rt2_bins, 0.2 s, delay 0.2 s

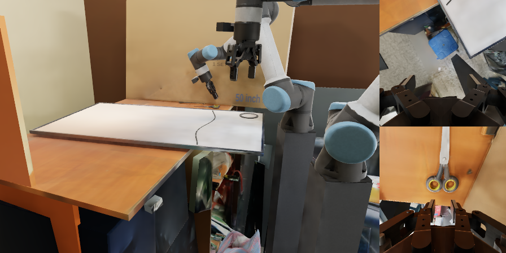R 378 -616 76, -48 3 -88, -13 -99 3, 27. L 333 230 307, 3 0 -100, -68 -73 -2, 85. Camera 453 1097 430, 5 -95 -31, -100 -5 0

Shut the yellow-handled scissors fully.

0 128 128 128 128 128 128 175 128 128 128 128 128 128 0
